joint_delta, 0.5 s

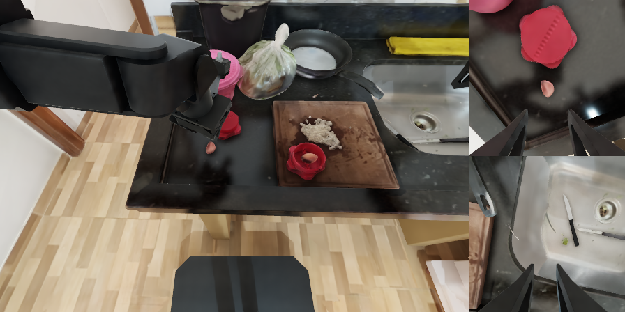R joints -67 73 71 -94 -84 -8 72, 556 -438 127, 28 6 -96, 21 -98 0, 24. L joints 81 -30 -98 122 91 66 -68, 473 86 76, 10 -5 -99, -45 -89 0, 44. Torso joints 44. Base. Camera 217 26 418, 50 1 -86, 0 -100 -1

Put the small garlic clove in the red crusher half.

R500500500500500500500501 L453500492472488485538502 B500500500
